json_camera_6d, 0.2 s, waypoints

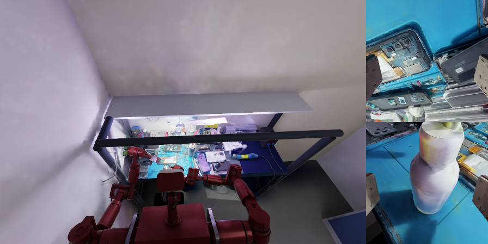R -135 394 1175, -66 -2 75, 62 -58 53, 74. L -238 318 1216, 12 40 91, -93 -27 24, 74. Camera 1186, 0 -68 -73
{"right": {"position": [-0.135, 0.394, 1.175], "rotation": [-0.421, -0.816, -0.396, 0.618, -0.578, 0.533], "gripper": 0.074}, "left": {"position": [-0.238, 0.318, 1.216], "rotation": [-0.343, 0.877, -0.337, -0.931, -0.271, 0.245], "gripper": 0.074}}

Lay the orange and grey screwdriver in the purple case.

{"right": {"position": [-0.101, 0.399, 1.158], "rotation": [-0.416, -0.846, -0.335, 0.666, -0.534, 0.522], "gripper": 0.073}, "left": {"position": [-0.238, 0.318, 1.216], "rotation": [-0.343, 0.877, -0.336, -0.931, -0.270, 0.245], "gripper": 0.074}}
